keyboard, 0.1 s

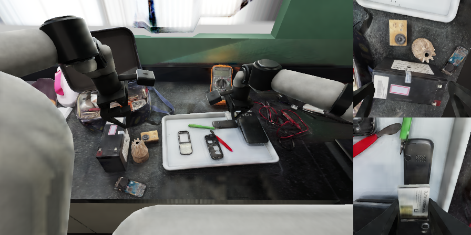R 212 457 458, 1 100 -1, -13 1 99, 33. L -143 345 347, 17 99 1, 25 -4 -97, 89. Base. Camera 523, 0 72 69, 100 -1 0

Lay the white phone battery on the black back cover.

R> a1 f6 s1 x3
